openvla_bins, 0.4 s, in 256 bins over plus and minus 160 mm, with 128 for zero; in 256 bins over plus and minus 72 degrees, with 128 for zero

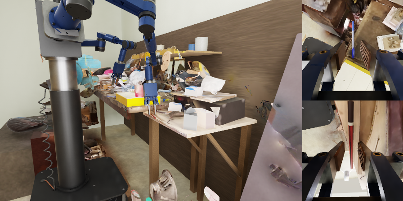R 6 73 1108, 8 99 -12, 96 -5 28, 24. L -299 -142 1481, -32 86 40, 61 -14 78, 28. Camera 261, 0 -98 -18

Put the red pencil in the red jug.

130 127 129 128 128 127 0 128 128 128 128 128 128 101
